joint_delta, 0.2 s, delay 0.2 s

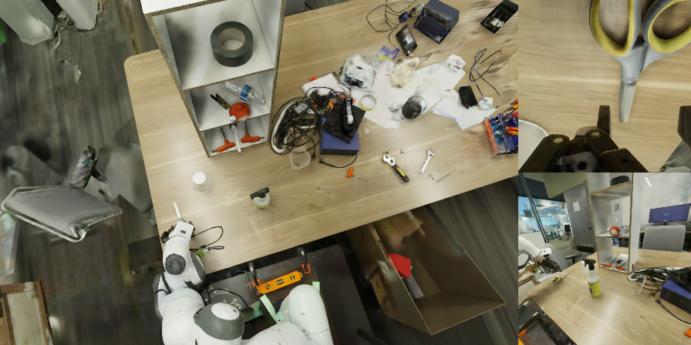R joints 87 40 -32 -129 48 186 8, 457 396 87, 49 7 -87, -15 99 -1, 49. Camera 239 118 1427, 26 -8 -96, -25 -97 2

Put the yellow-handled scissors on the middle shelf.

R499513498514507506503499
